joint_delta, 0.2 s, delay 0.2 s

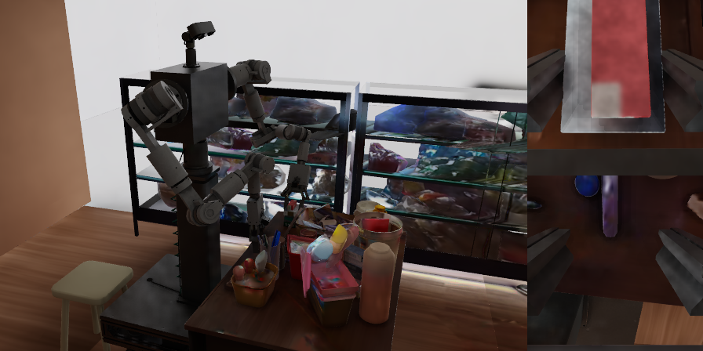R joints 127 -91 -124 -92 24 113 53, 268 -139 57, 7 0 -100, 13 -99 1, 57. L joints 82 77 -65 -106 -44 77 42, 297 223 66, -1 -54 -84, -100 0 0, 55. Camera 849 -1678 947, -32 88 -34, 94 34 0

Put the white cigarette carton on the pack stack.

R500500500500500500500499 L501501501505500496504513
